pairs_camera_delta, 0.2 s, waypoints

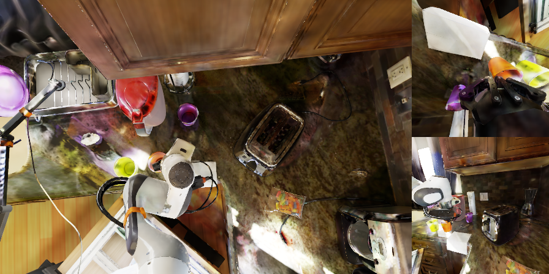R -138 83 1144, -21 -5 98, -93 32 -18, 8. Camera 1211, 0 -19 -98

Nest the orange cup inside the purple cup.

position x=+13 y=-23 z=-54 rotation rx=+0.9 ry=+1.0 rz=+7.0 grip=-7
